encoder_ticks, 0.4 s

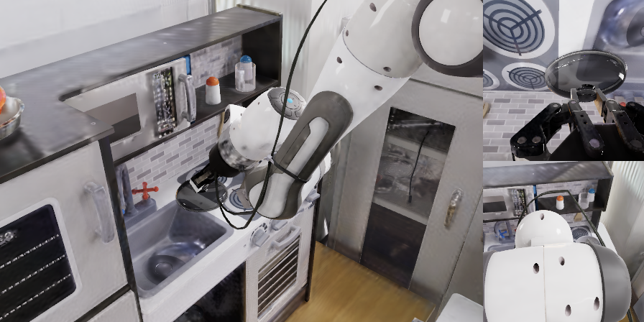R joints -7 25 1 -129 -15 193 6, 690 -23 150, 64 1 -77, -3 100 -2, 30. Camera 82 531 737, 56 -63 -54, -75 -66 -1
1971,2334,2064,585,1875,4247,2118,30

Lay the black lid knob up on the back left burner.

1921,2365,2069,629,1884,4230,2131,0
